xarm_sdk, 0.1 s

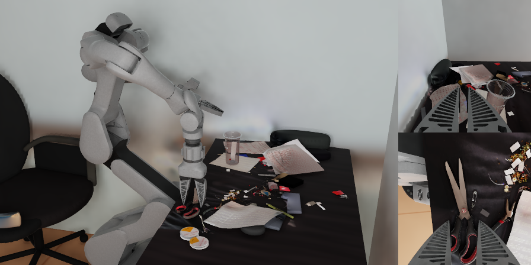R 422 -238 22, 0 0 -100, 100 4 0, 58. L 353 309 208, 91 12 -40, 13 -99 0, 17. Camera 967 -1665 860, -32 88 -34, 94 34 0
right.set_servo_cartesian([422.3, -238.0, 22.1, -179.9, -0.2, 92.0])
right.set_gripper_position(412)
left.set_servo_cartesian([352.8, 309.5, 207.8, -179.6, -66.6, 7.3])
left.set_gripper_position(117)

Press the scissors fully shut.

right.set_servo_cartesian([421.2, -237.9, 17.3, -179.9, -0.2, 92.0])
right.set_gripper_position(421)
left.set_gripper_position(130)
